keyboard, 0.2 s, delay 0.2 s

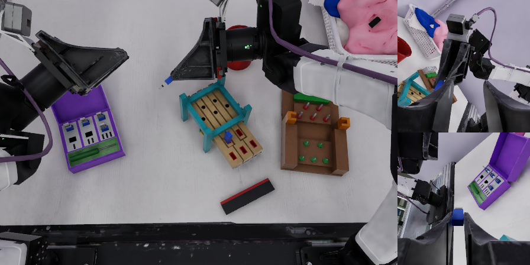R -34 484 335, -100 8 -6, 1 70 71, 13. L -128 410 314, 74 -24 63, 17 -84 -52, 38. Camera 699, 1 92 40, 100 -1 0

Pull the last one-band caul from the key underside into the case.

R> a1 r8 s1 k4 e4 j9 x13 L> a1 x1
